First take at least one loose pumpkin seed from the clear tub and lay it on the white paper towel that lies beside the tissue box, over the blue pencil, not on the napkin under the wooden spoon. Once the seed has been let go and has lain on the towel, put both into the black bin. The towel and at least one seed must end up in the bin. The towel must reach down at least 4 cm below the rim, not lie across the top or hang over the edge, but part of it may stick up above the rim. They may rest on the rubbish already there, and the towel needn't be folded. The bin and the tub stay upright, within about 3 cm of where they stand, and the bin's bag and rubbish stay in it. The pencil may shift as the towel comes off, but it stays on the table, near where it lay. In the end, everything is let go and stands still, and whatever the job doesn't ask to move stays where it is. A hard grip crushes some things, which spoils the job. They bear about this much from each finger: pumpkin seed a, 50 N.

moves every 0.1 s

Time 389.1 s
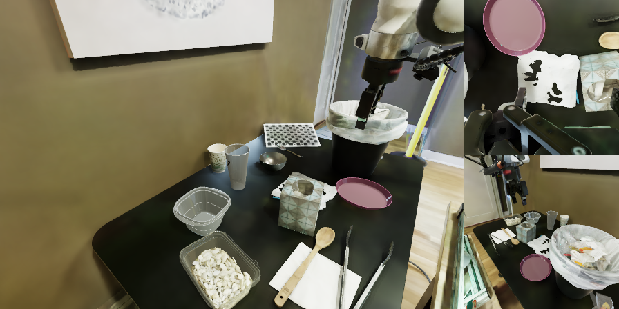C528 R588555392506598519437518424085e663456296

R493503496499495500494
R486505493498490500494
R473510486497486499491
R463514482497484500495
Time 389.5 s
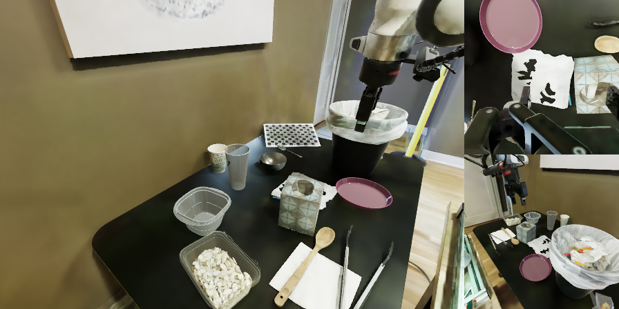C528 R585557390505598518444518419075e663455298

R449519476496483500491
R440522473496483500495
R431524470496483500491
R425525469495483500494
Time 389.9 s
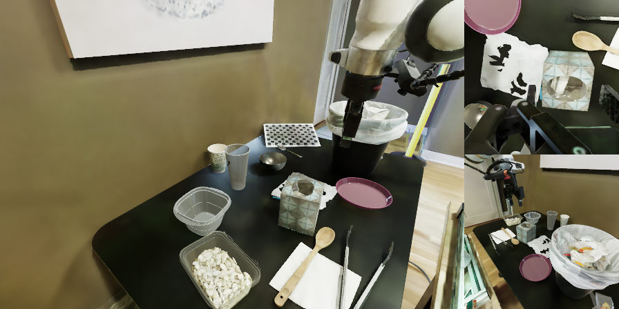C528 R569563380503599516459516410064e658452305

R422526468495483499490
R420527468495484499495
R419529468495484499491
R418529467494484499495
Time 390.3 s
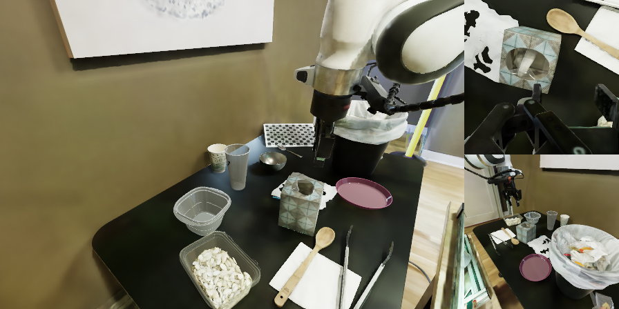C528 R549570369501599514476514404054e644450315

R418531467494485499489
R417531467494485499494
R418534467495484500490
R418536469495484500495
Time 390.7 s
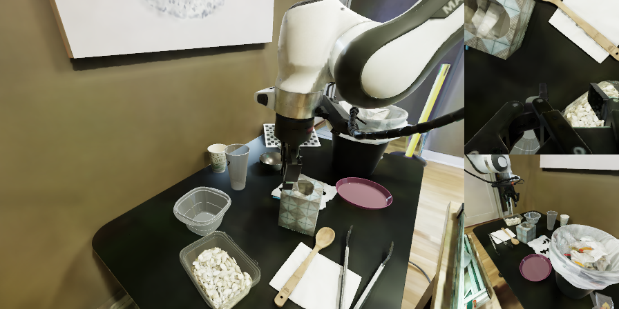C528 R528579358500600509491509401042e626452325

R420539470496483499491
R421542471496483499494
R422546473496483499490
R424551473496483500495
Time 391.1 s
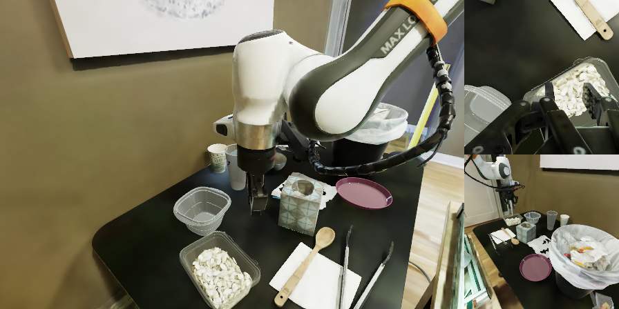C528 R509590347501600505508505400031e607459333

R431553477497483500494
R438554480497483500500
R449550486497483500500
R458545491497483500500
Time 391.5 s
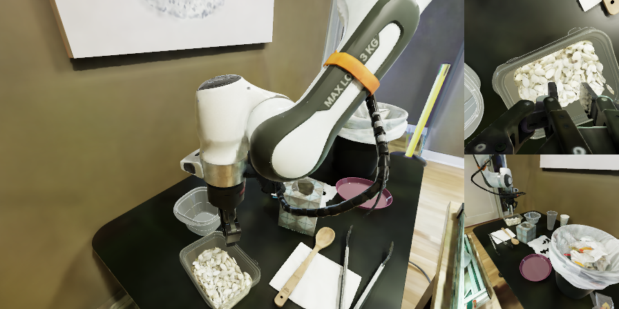C528 R495606340502600501525501403027e591471338

R468535496497486501500
R474526499498489501500
R480514501499493502500
R484505502500496502500
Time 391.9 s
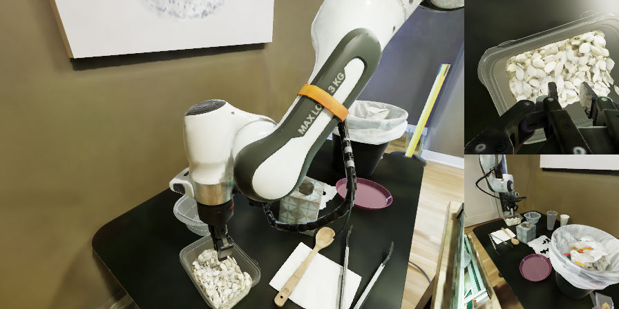C528 R490614339502600499534498406027e584478341

R488500502500497502500
R490498502
R491498502
R492498502
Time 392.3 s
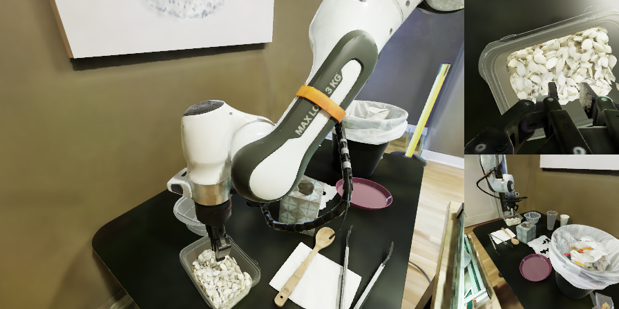C528 R489614339502600499536498407027e584479341

R493499502
R496500501
R498501501
hold
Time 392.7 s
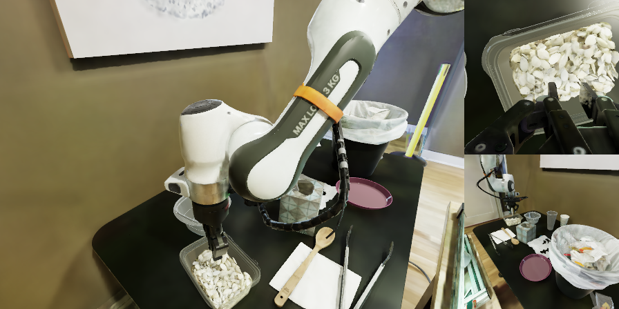C528 R488614339501600499536499407027e583479341

hold
hold
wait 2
R501504499500499500500
R502509498501497500500
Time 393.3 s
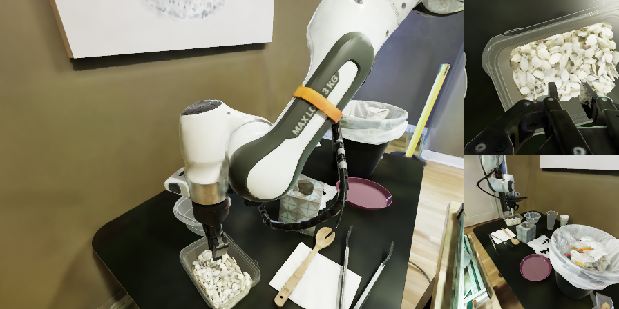C528 R487614339501600499537499407027e583480342

R503518496500496500500
R505526495500495500500
R505529494500495500500
R505530495500495500500
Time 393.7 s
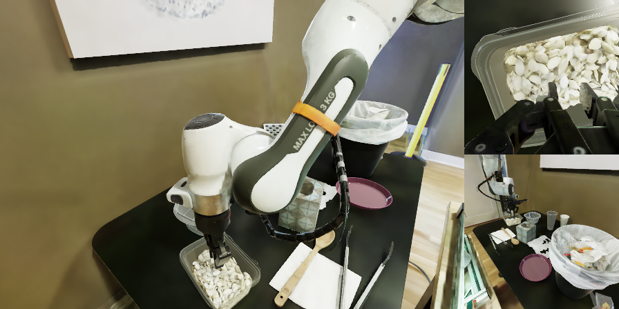C528 R488621338501600499541498409027e581483343

R504525497501496500500
R503520500501496500500
R501515502
R500512502
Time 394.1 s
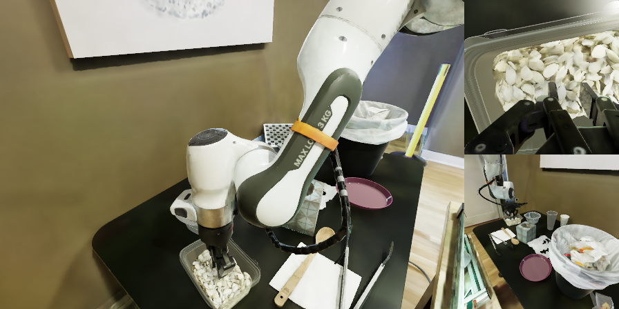C528 R489627337501600498544498410027e579486344

R499509503
R499508502
R499506502502500500494
R499505502502500500494
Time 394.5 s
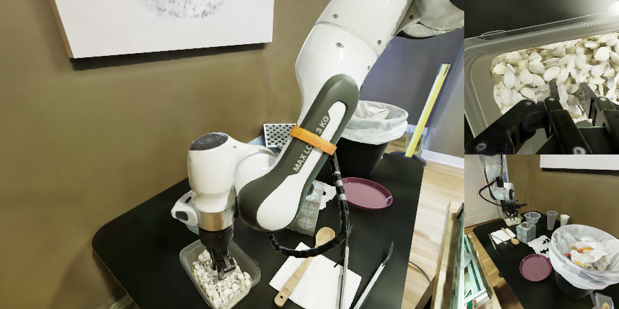C528 R489629337501600498545498411023e578487344

R499503502502500500489
R499503502502500500493
R499503502502500500495
R500503502
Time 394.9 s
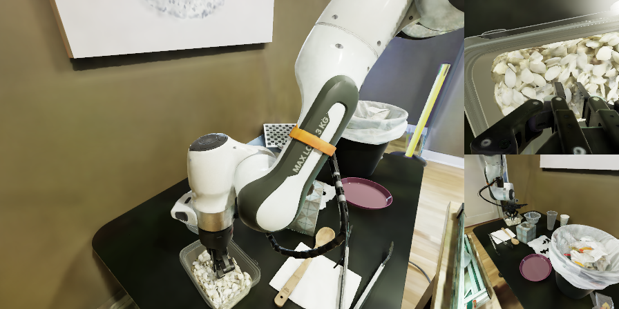C528 R489629337501600498545498411014e578487344

R500503502502500500486
R500502502501501500486
R501503502500501500490
R502503501500501500490
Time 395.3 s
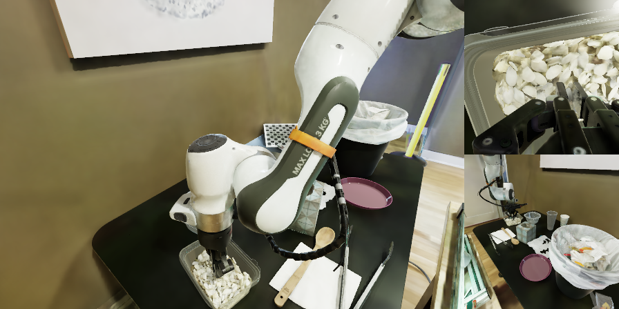C528 R489629337500600499546499411010e577487343

R502503501500501500490
R502503501
R502502500
R502502500
R502502500
R502502500
R502502500
R502502500
R502502500
R502502500
R502502500
R502502500
R502502500
R503494501
R503485501
R505469504
R506454507500500499490
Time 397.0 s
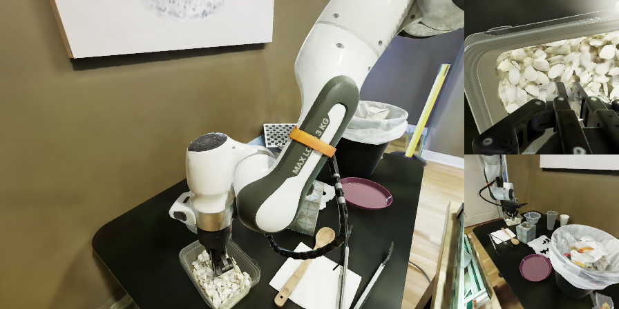C528 R488628338499600500545500411010e578486343

R514436516500497499490
R524423522499494498490
R539422536499492497490
R550426546499491497490
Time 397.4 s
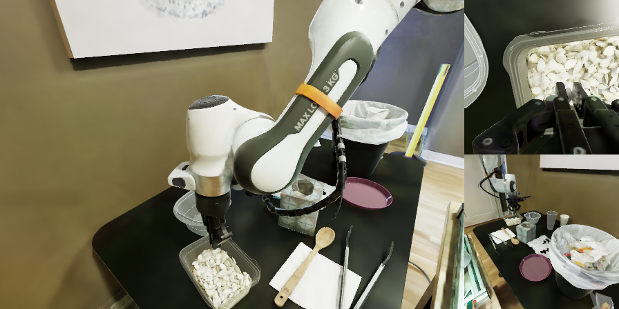C528 R488611347497600500549502413010e586477344

R560440556499491496490
R565452560499490496490
R567465562499490496490
R566474561499490497490
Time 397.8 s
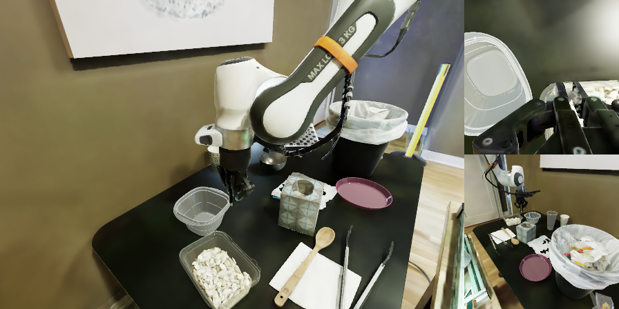C528 R502599369498600501556502417010e599468348

R565482560498490497490
R562486559498490497490
R560489559498490498490
R558490560498490498490
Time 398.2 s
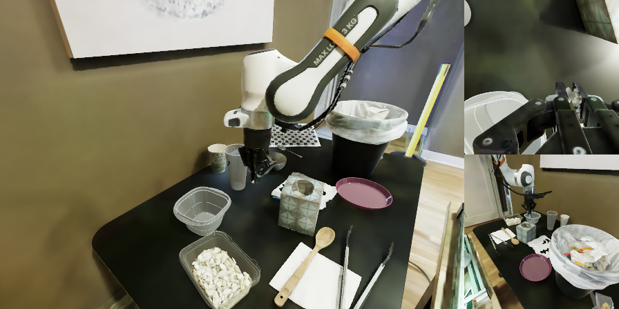C528 R518597392500600501563501422010e608465352

R557493560498490499490
R555496561499490499490
R553503559499490499490
R550509559498490499490
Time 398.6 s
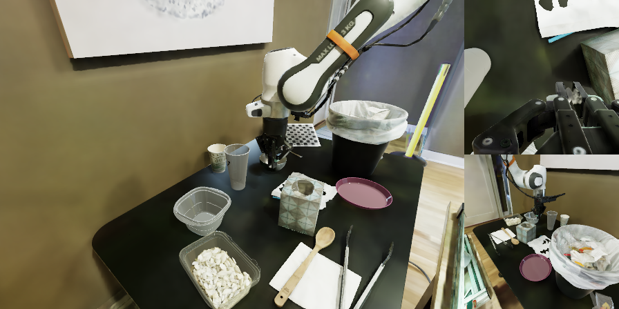C528 R534598414501600501569500428010e613465358

R545523556498489500490
R538535555498489501490
R527546546498491501490
R518554538498493501490
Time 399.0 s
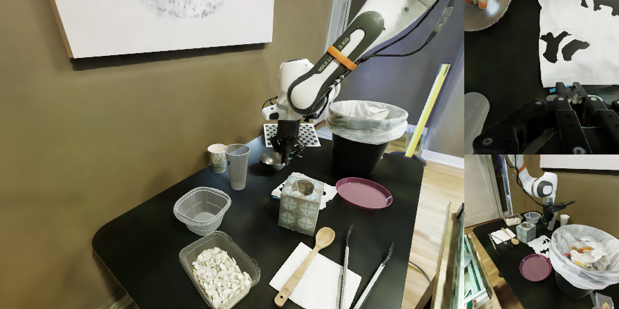C528 R548608430501600500575499434010e615470366

R508552524499496501490
R500547515499497501490
R496535508
R494523505
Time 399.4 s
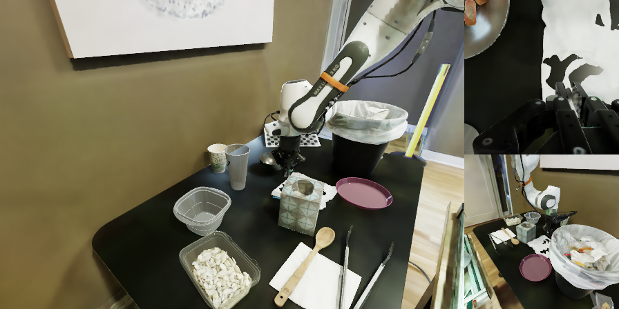C528 R551624434501600499576499435010e613478375

R494510504
R494501503
R495495502
R495494502
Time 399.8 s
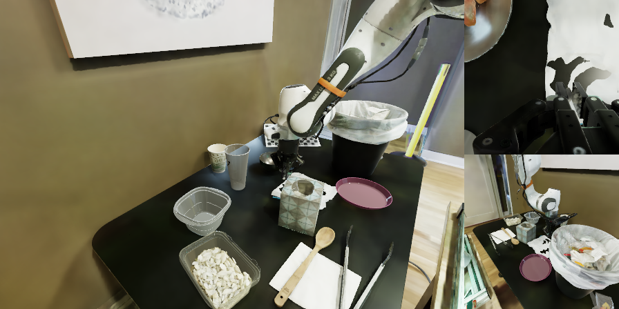C528 R550626435501600499576499435010e612481377

R497494500
R499496499
R501497498
R501497497
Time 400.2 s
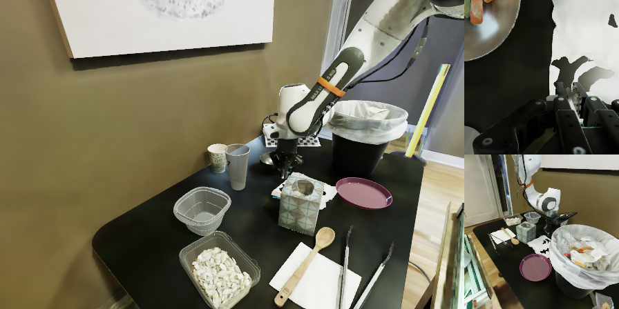C528 R549625436500600500577500436010e611481377

R502498497
R502498498
R503498498
R503498498
R503498498
R503498498
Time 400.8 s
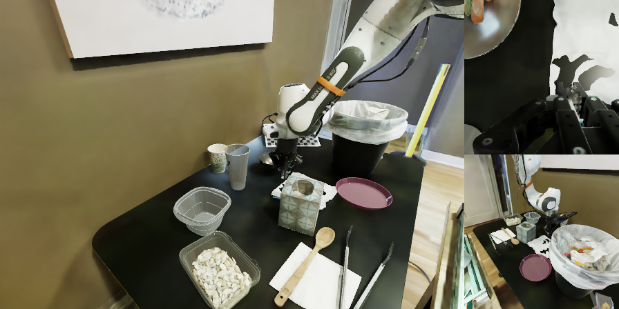C528 R549625436500600500577500436010e612481377

R503499498
R502499498
R502500498
R501500498
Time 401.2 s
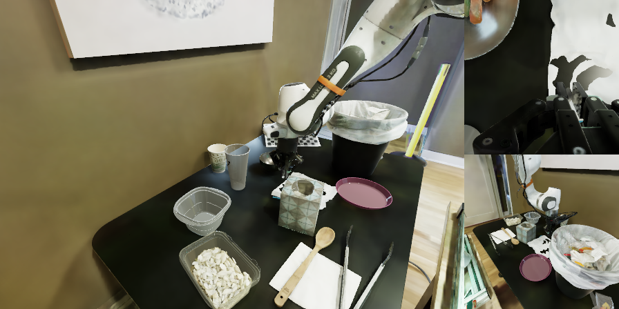C528 R549625436501600499577499436010e612480377

hold
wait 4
R500504502
R501508503
R501515506
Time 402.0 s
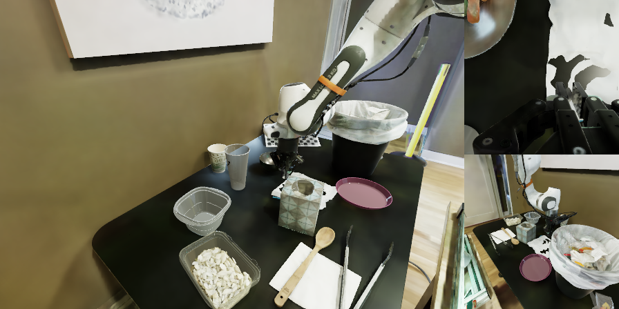C528 R550625435501600499577499436010e612480377

R501522509
R501526510500499500490
R499527512
R495524514
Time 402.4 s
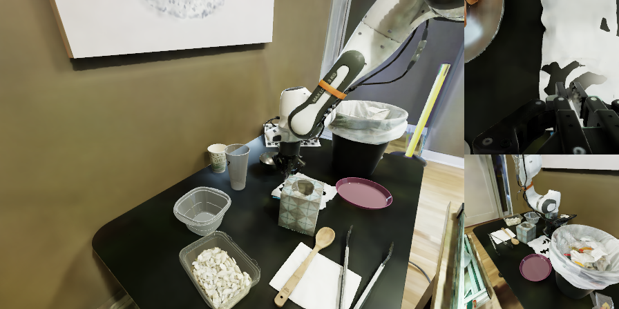C528 R552629435503600498577497437010e612482378

R493520515
R491516514502500502490
R491513513502500502490
R491512512502500503530
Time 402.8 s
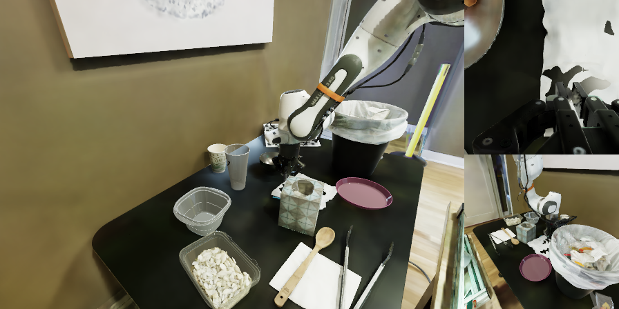C528 R552631436503600497577496437011e611484379

R492511512502500502530
R492511511502500502529
R492511511502500502520
R493511510502500502511
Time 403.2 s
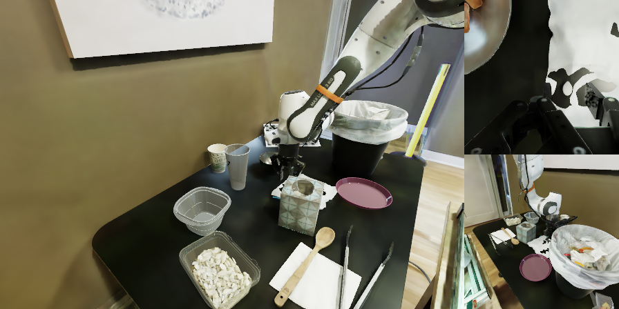C528 R551632437501600498577498437039e611485380

R495508507
R497505503
R498501501
R499498499
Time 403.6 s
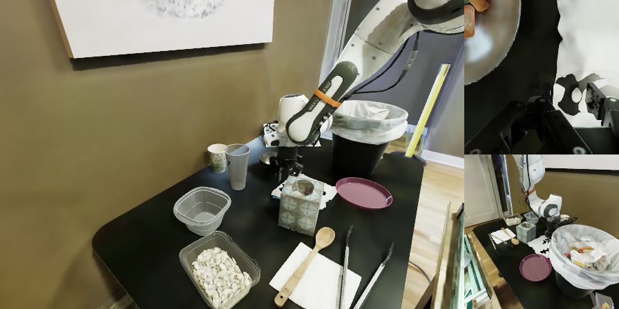C528 R550635439500600499578499437040e610488381

R499497499
R501497499
R502497499
R503497499
R502497499
R502497498
R501497498
R502497498
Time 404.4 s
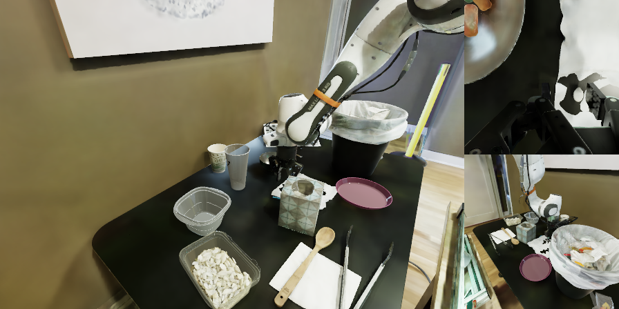C528 R550634439500600500578499437040e610487381

R502498498
R502498497
R502499497
R502500497
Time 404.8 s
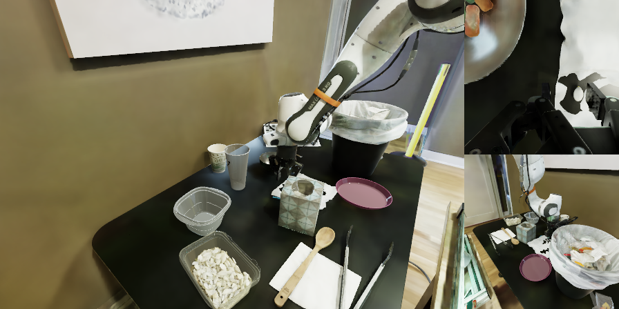C528 R550634439500600500578500437040e610487381

R502500497
R501500498
hold
hold
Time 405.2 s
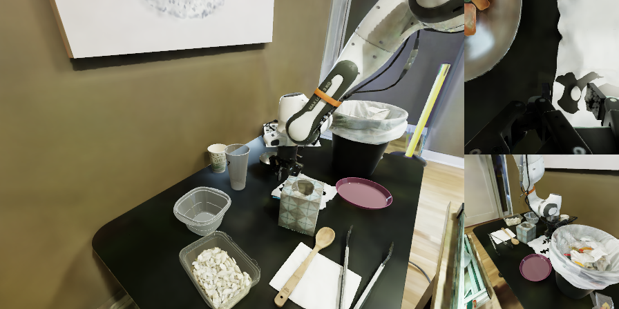C528 R550634438501600500578499437040e610487381

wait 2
R500504494
R500509489
R500512490
R498513494
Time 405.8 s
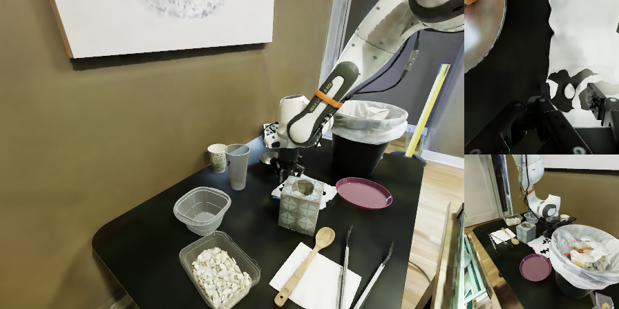C528 R551635436502600498577498437040e610487381

R496512499
R496512502
R496511503502499501488
R495511504502499501488
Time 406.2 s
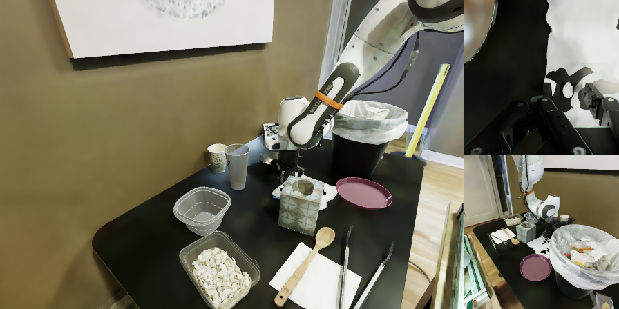C528 R552636435502600498577497437032e610487381

R494511504502499501484
R493510505502499501493
R493509506502500501487
R492509507502500501494
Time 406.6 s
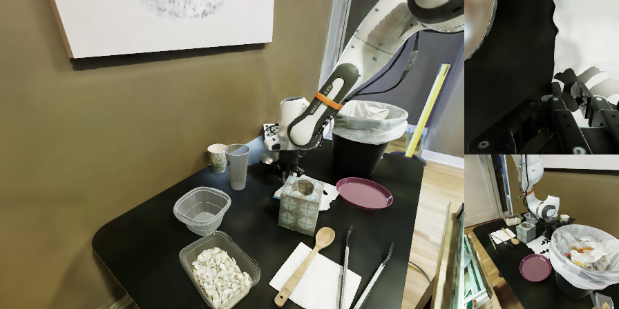C528 R551636434502600498577497437016e609487381

R493509507502500501495
R493509507
R493509507501499501486
R493509507501499501486
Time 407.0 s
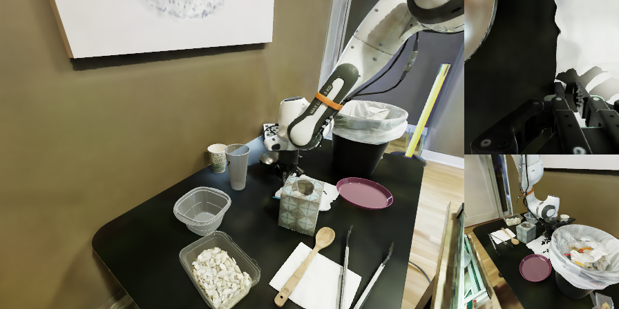C528 R551637435502600498577498436011e609487381

R493509507501499501486
R495508505501499501493
R496507503501500501493
R497506502500500501493
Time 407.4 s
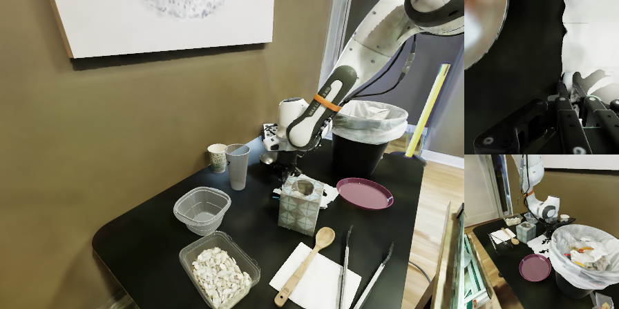C528 R550637436501600499578499437008e609488381

R498505501
R499506500
R499505500
R499505500
R500505500
R500505499
R500505499
R500505499
R500505499
R500505499
R500505499
R500505499
R500505499
R500505499
R500505499
R500505499
R500505499
R500505499
R500505499
R500502499
R500498499
R500496499
R500494499
R500493499500500500515
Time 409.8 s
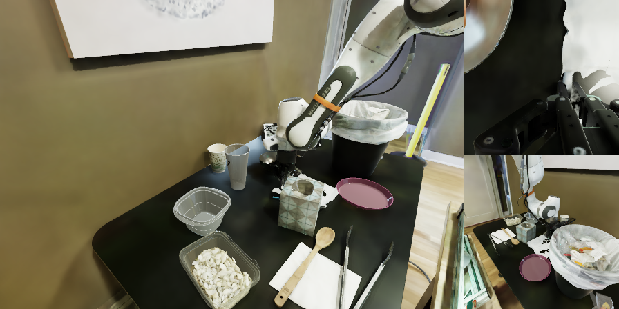C528 R550637437501600500578499437008e609489381

R500491499500500500515
R500490498499500500532
R502490497499500500523
R503490496499500499515
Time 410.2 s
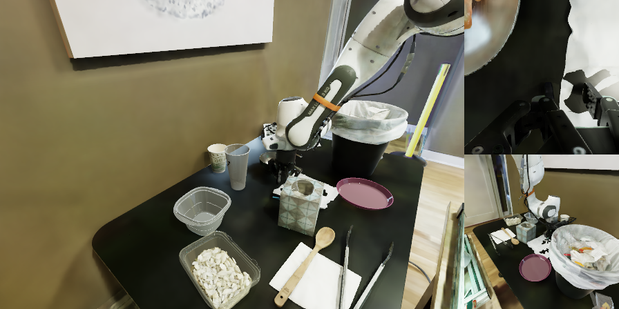C528 R549637437500600500578500437037e609489381

R503490496499500499506
R503490496
R503490496
R503490496
R503490496
R503491496
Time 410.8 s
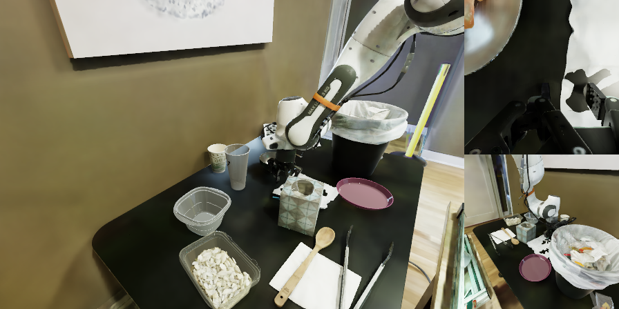C528 R549636437500600501578500437040e609488381

R504492495
R504494495
R504497495
R504499496
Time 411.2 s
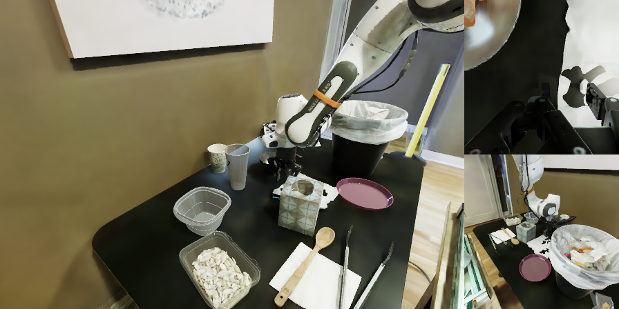C528 R549634437501600500578499437040e609487380

R503501497
R502501499
R500501500
hold
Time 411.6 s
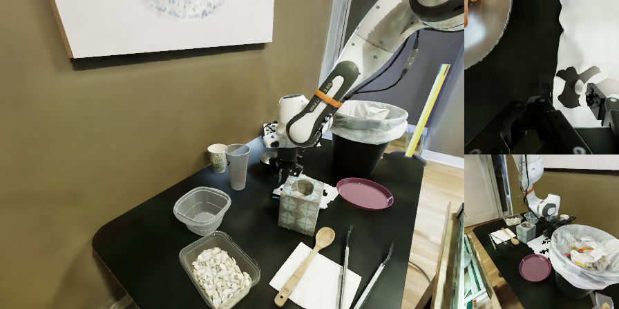C528 R550634436502600499578498437040e610486380

R498500500
R498500500
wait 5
R503502498
R508504495500501501500
R508507495
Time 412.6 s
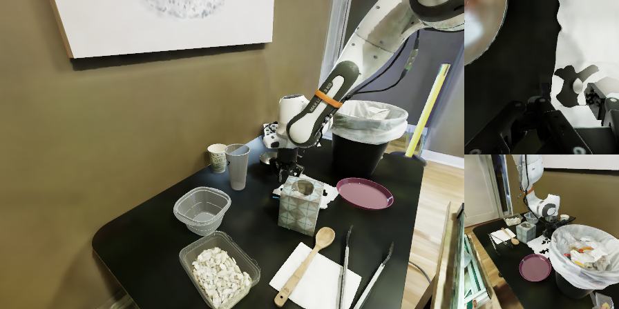C528 R551635435502600499577498437040e610486380

R506509497
R503510499
R501511501
R500511502
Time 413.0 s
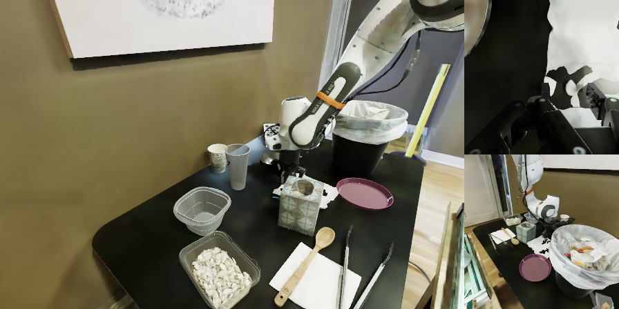C528 R552636434501600498577498436040e610486381

R499513503
R498512504502500501491
R498512504502500501492
R498510505502500501495
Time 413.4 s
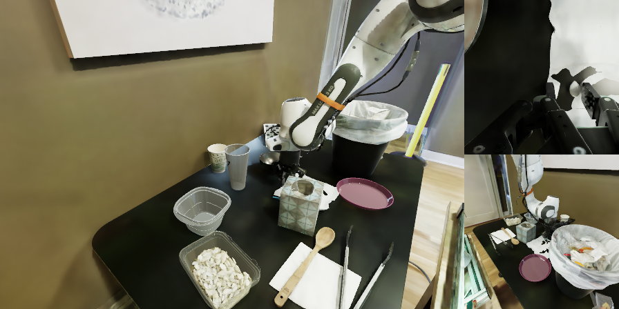C528 R552637434501600498577498436031e610487381

R498509505
R498509505
R498509504
R498508503
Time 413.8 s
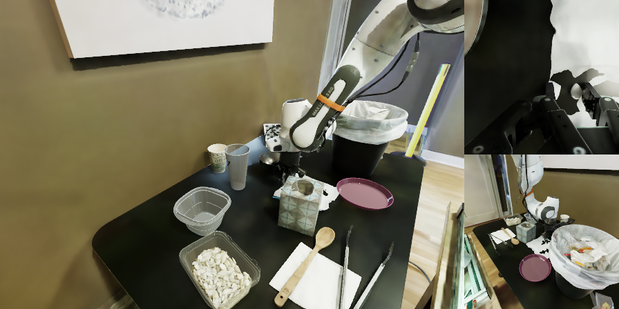C528 R552638434500600499577499436032e610487381

R498506503
R498504503
R498504502
R498504502
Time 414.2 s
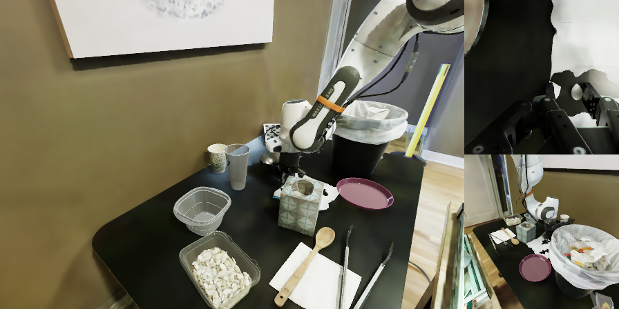C528 R552638434501600500577499436032e609488381

R499504502
R499504502
R499504502
R499504502
R499504502
R499504502
R499504502
R499504501
R497504503499500500494
R496504504499500500494
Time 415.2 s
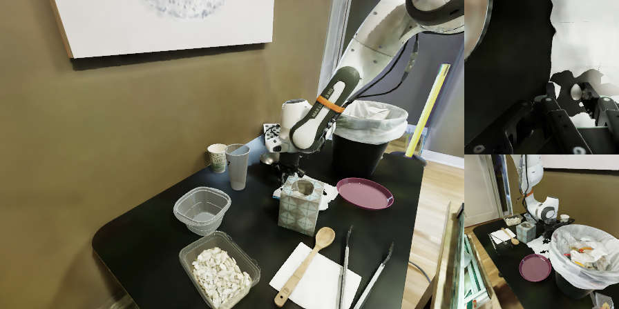C528 R551638435500600500577500436028e609488381

R496504503
R498505501
R499505499
R500500500500500500500
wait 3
R499501500499500500494
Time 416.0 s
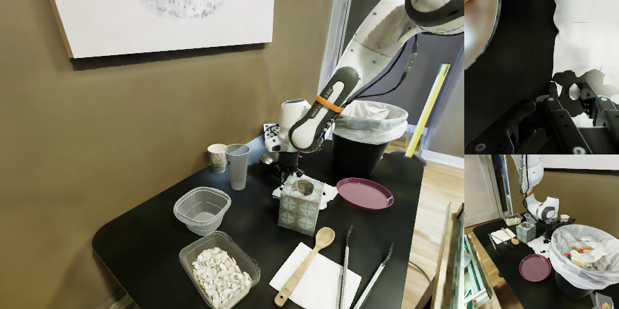C528 R551638436500600501577500436025e609488381

R498502500499500499494
R498502500
R500503498
R500503498
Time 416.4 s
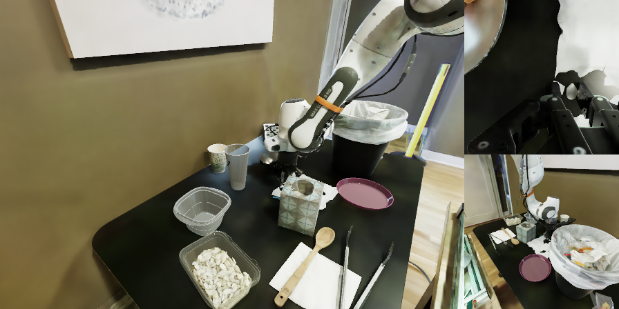C528 R550638437500600501577501436020e609489381

R501503497
R501503497
R501503497
R501503497
R501503497
R501503497
R501503497
R501503497
R501503497
R501503497
R500503498498500499494
R499503498498500499494
R499503498
R501503497
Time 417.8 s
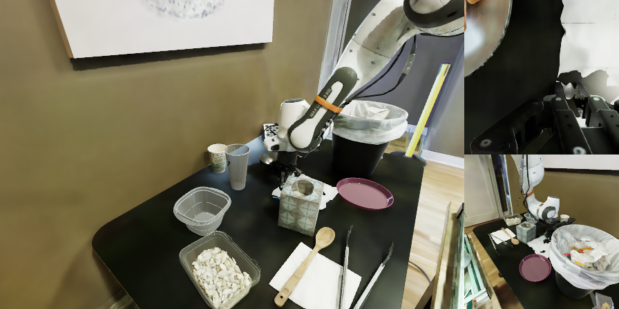C528 R550638437499600501577501436014e609489382

R501503497498500498486
R501503497498500498486
R501503496498500498489
R502503496498500498490
